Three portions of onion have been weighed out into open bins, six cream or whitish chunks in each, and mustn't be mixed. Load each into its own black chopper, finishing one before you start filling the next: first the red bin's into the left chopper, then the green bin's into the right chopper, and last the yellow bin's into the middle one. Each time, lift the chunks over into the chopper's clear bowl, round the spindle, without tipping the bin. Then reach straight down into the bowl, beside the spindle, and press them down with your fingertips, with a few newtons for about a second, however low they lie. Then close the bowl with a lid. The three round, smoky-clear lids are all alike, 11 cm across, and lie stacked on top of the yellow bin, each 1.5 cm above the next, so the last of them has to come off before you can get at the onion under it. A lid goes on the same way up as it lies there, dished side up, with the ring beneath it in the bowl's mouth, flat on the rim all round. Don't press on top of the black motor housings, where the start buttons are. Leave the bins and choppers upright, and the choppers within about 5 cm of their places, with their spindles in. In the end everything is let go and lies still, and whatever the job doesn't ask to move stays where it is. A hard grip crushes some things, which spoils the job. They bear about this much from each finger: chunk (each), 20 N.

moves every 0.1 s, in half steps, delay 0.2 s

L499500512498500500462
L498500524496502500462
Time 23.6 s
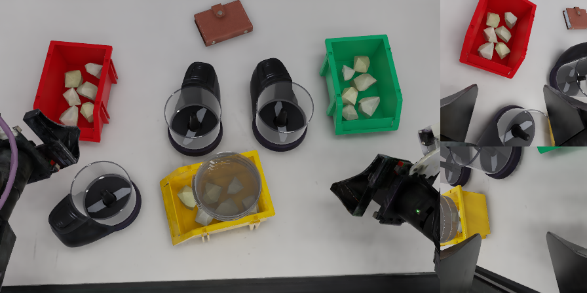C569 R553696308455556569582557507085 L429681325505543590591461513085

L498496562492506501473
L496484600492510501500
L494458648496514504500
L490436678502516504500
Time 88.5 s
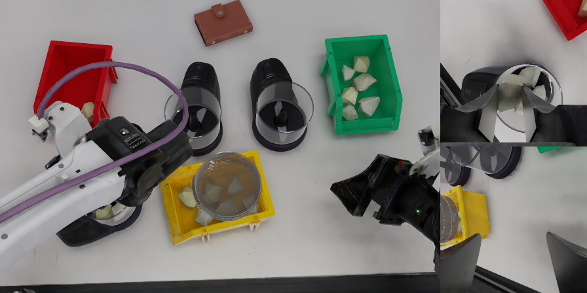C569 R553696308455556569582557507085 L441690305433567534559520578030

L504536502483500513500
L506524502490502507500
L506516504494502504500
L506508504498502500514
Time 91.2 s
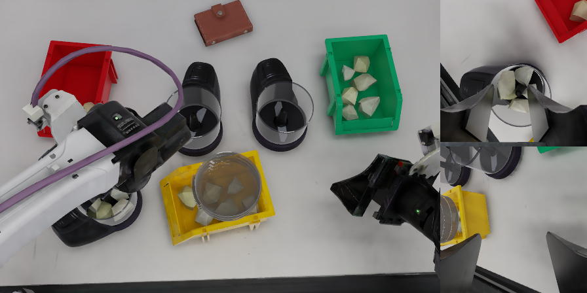C569 R553696308455556569582557507085 L440683310437571531555513583053

L479522643519438427500
L488518654529440424500
L492518654537442426500
L494518654541442430500
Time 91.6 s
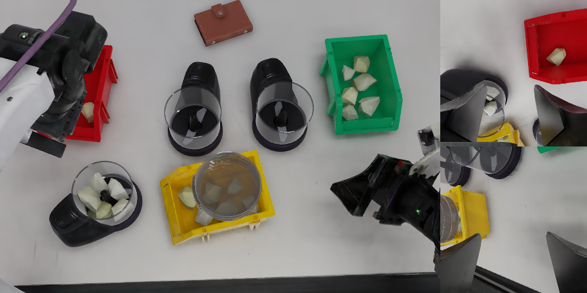C569 R553696308455556569582557507085 L429683327451587511519498598062

L513542615525460450500
L527564582508478466500
L535562548501492480500
L530546534501496488500
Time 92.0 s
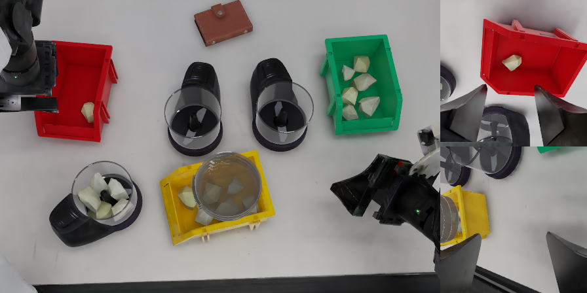C569 R553696308455556569582557507085 L424689345474596510488487598062

L522518529507498492500
L516500525510500495500
L514496525512500497500
L514496525510500497500
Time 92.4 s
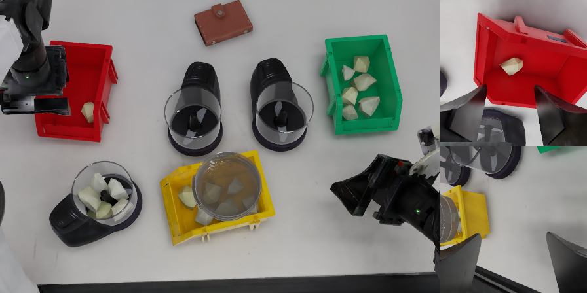C569 R553696308455556569582557507085 L426696347479598504485493599062

L514498525510500497500
L515496523510500497500
L513498521510500499500
L511500515506500498500
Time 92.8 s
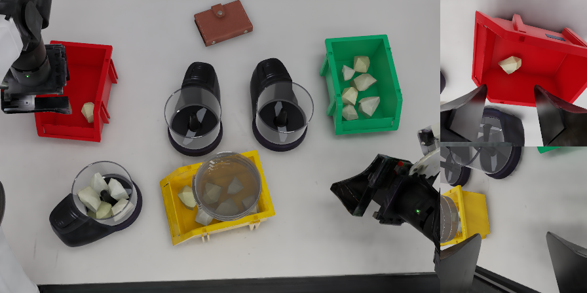C569 R553696308455556569582557507085 L427696347479598505484492598062

L507500509
hold
hold
hold
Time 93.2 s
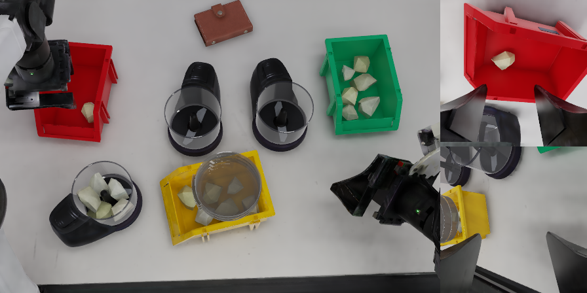C569 R553696308455556569582557507085 L428696350480598508484489598062

hold
L500518500494506502495
L502534500488510501495
L506564498480516503494
L510586497472522502500
L512576493476520502500
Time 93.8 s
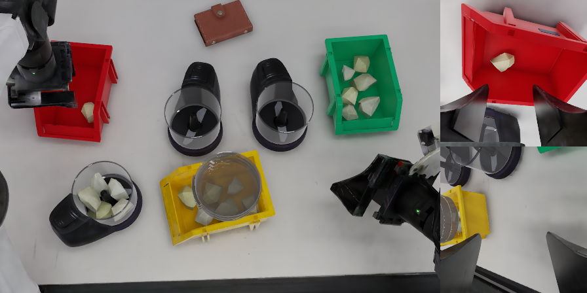C569 R553696308455556569582557507085 L429699350480598506485491598057

L512556493482516501500
L507522492490512499500
L502500496496508500500
L500496496498506500500
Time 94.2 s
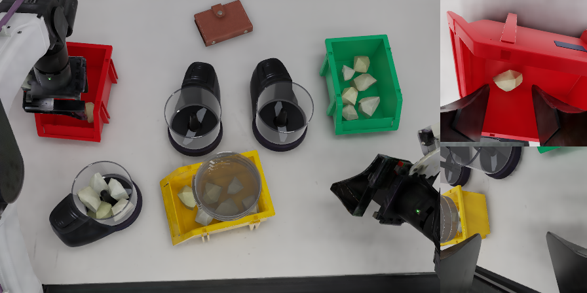C569 R553696308455556569582557507085 L430711350480598495492503600055

L500498494
L501500490496504500500
L501500490496504500500
L501500490
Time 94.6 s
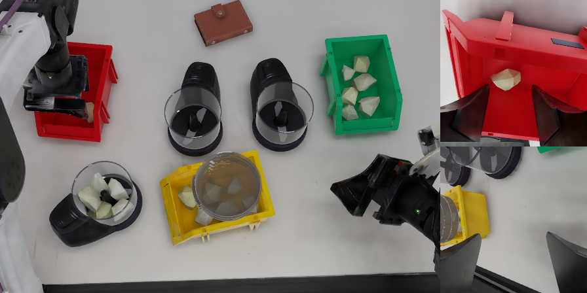C569 R553696308455556569582557507085 L430711351480598496493503600055

L501500492
L500500494
L500500494
L500502494
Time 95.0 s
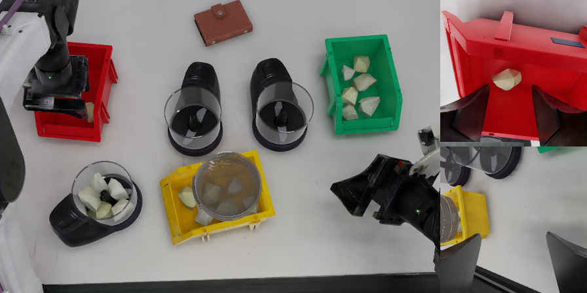C569 R553696308455556569582557507085 L430711350480598496494503600055

L500500496
L498502496
L500500496
L500500496
L498500496
L498502496
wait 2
L502510496498500502500
L502518494496502502500
L505526492492502501500
L507536490490502501500
L505542490488502501500
L505542490490502501500
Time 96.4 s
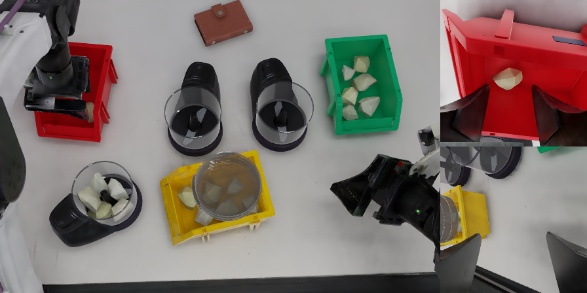C569 R553696308455556569582557507085 L431711350480598495495504600055

L504530494492502501500
L502518496
L502514498
L500510500
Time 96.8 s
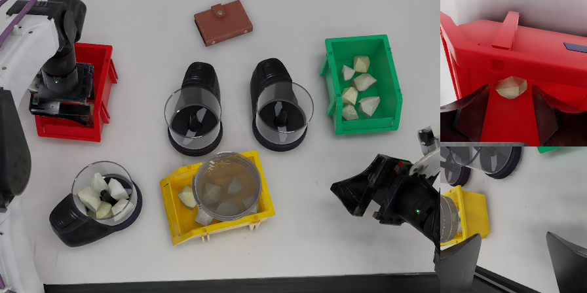C569 R553696308455556569582557507085 L432716349480597491496509600055

L500510500498500500495
L500510500498500500495
L500508500500500500492
L500504500500500500492
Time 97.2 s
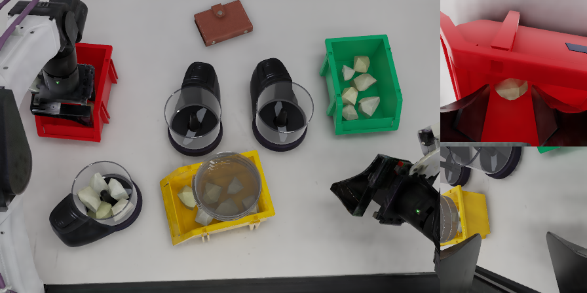C569 R553696308455556569582557507085 L432716349480597490496509599053

L500500502502500500492
L500500502502500500492
L500500502502500500492
L500500502502500500492
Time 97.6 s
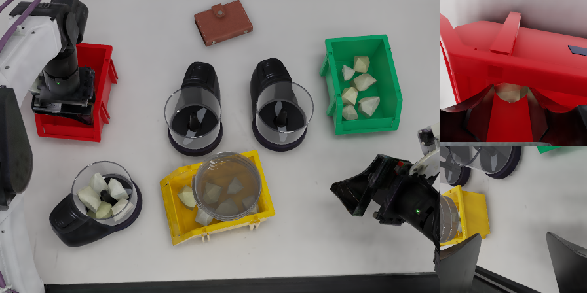C569 R553696308455556569582557507085 L432717348480597489496510599042

L500500502502500500495
L500500500500500500495
L500500500500500500506
hold
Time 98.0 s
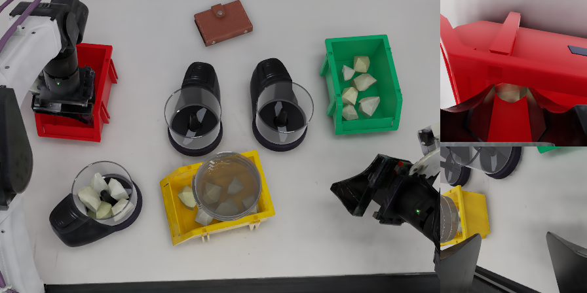C569 R553696308455556569582557507085 L432717348480597490496510599041

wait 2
L496488502502500500500
L492476505506498500500
L485448509514496501500
L481422515522494499500
L477384517530494500500
L471354518536492498500
L480310499536494496500
L492280475532498496500
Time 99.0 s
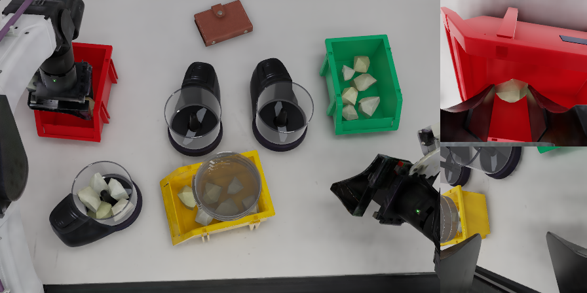C569 R553696308455556569582557507085 L432710350480598496496503600041

L521322429527506490500
L545374393525514482500
L564436352520520477500
L580472345516524473500
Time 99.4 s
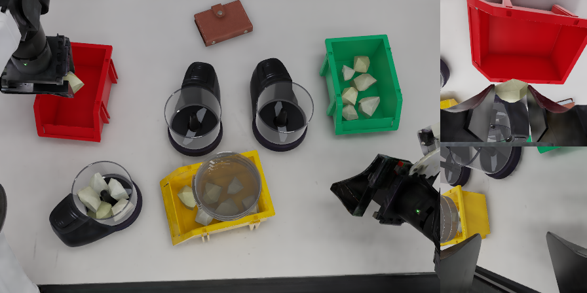C569 R553696308455556569582557507085 L431685346482598512495487599041

L585494371514524473500
L583508389512522473500
L567520420503516478500
L554530441497510482500
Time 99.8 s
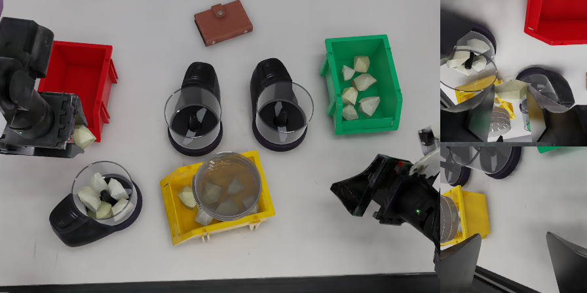C569 R553696308455556569582557507085 L442682319494598516506484599041

L533526478493502488500
L520526497492498493500
L511512511496496496500
L509506513
